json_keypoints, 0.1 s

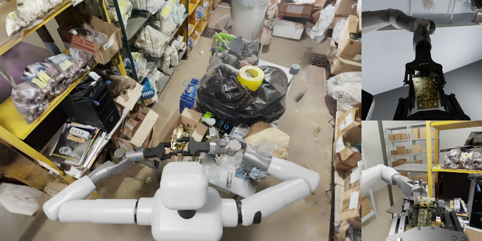R 273 37 339, -3 99 16, 100 3 1, 48. L 268 64 311, 8 -98 20, 98 4 -17, 40. Camera -159 11 1185, 56 2 -83, 1 -100 -1
{"right": {"points": [276.1, -81.4, 320.0, 238.9, 36.2, 338.5, 307.1, 37.9, 338.9]}, "left": {"points": [258.9, 180.9, 286.5, 297.4, 65.0, 305.7, 238.5, 62.6, 315.9]}}

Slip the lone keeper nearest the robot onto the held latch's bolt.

{"right": {"points": [277.8, -94.6, 322.3, 238.7, 23.5, 331.7, 305.6, 24.8, 345.7]}, "left": {"points": [258.8, 180.8, 286.5, 277.7, 64.0, 309.0, 258.0, 63.2, 312.4]}}
